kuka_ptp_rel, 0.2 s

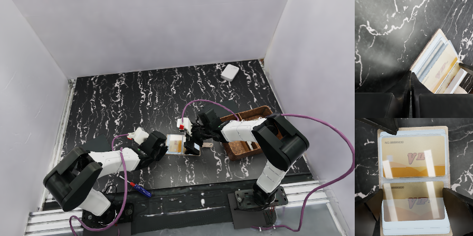R joints 33 97 42 5 -36 -34, 266 -37 26, 12 77 -62, 99 -17 -1, 85. L joints -48 89 34 1 -21 -84, 256 66 18, 63 -18 -75, 49 -66 57, 0. Camera -143 26 891, 54 -4 -84, -10 -99 -2

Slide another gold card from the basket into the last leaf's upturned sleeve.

R: PTP_REL {A1 -0.03, A2 0.22, A3 0.35, A4 -0.49, A5 -0.09, A6 -0.08}
R: GRIP(80.5)
L: PTP_REL {A1 -0.06, A2 0.03, A3 0.15, A4 -0.29, A5 -0.19, A6 0.06}
